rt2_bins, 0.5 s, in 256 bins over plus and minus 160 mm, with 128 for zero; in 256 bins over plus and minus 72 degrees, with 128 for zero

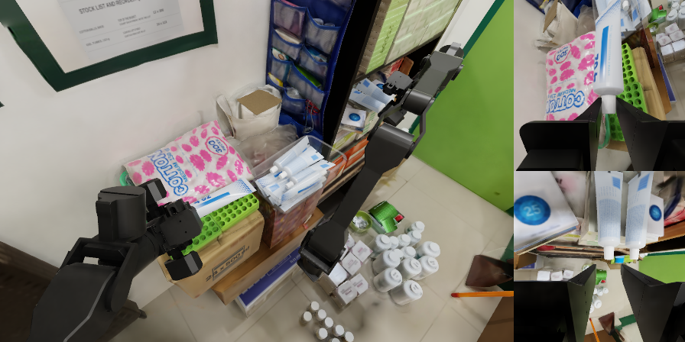R 165 -748 156, 42 -36 -83, 2 -92 40, 29. L 220 -23 194, 43 -63 -64, -78 9 -61, 14. Camera -65 10 663, 48 -38 -79, -63 -78 0

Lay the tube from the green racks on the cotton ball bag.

0 128 128 128 128 128 128 167 172 120 135 128 135 133 255
